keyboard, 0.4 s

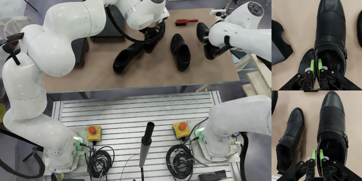R 388 806 681, -17 93 31, 98 12 18, 7. L 57 812 746, -6 95 30, 95 15 -29, 7. Camera 933, -1 90 43, 100 1 0

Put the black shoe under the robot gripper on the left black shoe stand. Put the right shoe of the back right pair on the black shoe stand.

R> a7 r14 w2 x6 L> r19 s1 x7
